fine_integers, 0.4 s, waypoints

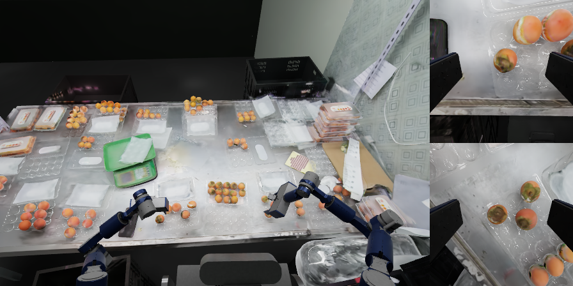R 454 -246 133, 29 18 -94, 84 -52 16, 85. L 429 326 120, 21 2 -98, 5 -100 0, 86. Camera -60 57 1200, 66 -2 -76, -2 -100 1
45389,-24619,13258,-26775,-15356,-5404,8530,42911,32575,11998,-31129,-799,-3347,8600

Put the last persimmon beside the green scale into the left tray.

45391,-24617,13257,-26769,-15367,-5410,8590,42989,32493,12593,-31151,-790,-3458,8600
